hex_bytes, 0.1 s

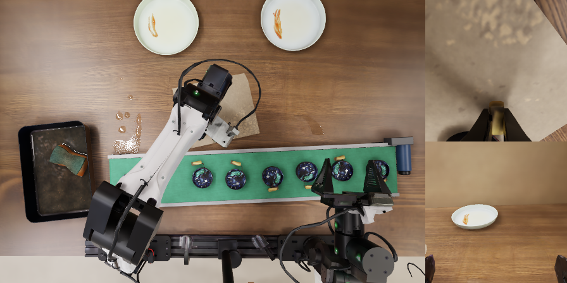R 297 563 -44, 4 5 100, 100 1 -4, 94. L -34 726 64, -2 100 -3, -53 -4 -84, 9. Camera 749, 0 100 1, 100 0 0

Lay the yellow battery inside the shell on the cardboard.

8008008008008008000007E27EC7CE7FE800671FC7
